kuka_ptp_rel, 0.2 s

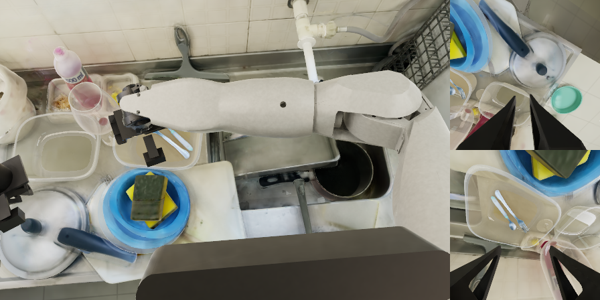R joints -69 -11 94 90 39 21 72, 500 208 167, 21 14 -97, -29 95 7, 86. L joints 55 95 -80 -118 -20 -39 65, 345 460 204, -12 -6 -99, -42 91 0, 24. Camera 155 38 1012, 30 -2 -95, -7 -100 0

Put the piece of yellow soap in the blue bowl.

R: PTP_REL {A1 2.18, A2 -0.71, A3 -2.43, A4 -3.30, A5 5.47, A6 7.03, A7 -6.24}
R: GRIP(86.4)
L: GRIP(24.0)
